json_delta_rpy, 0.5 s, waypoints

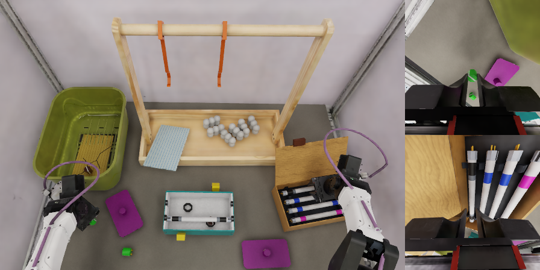R 357 -400 80, 36 -11 -93, -93 -18 -34, 25. L 245 372 73, 22 29 -93, 81 -58 1, 24. Camera 4 -2 1050, 50 0 -86, 1 -100 1

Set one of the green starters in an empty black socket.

{"right": {"position": {"x": -28.8, "y": -3.3, "z": 0.8}, "rotation": {"roll": -3.0, "pitch": 7.4, "yaw": -0.8}, "grip": 0.28}, "left": {"position": {"x": -11.3, "y": -30.7, "z": 22.6}, "rotation": {"roll": -1.3, "pitch": 3.1, "yaw": 2.0}, "grip": 0.00}}
